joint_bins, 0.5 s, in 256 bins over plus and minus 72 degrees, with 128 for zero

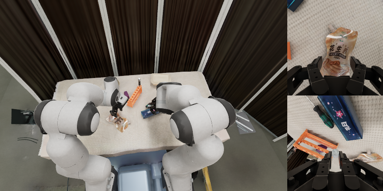R joints 9 -5 5 -156 110 153 -35, 429 -107 142, 44 55 -71, -90 27 -35, 15. L joints -11 4 -4 -144 -6 140 65, 408 128 108, -16 -3 -99, -86 50 12, 59. Camera -172 -26 1158, 57 -3 -82, -7 -100 -1

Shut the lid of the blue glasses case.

126 120 125 122 116 132 154 0 122 129 123 132 121 133 106 247
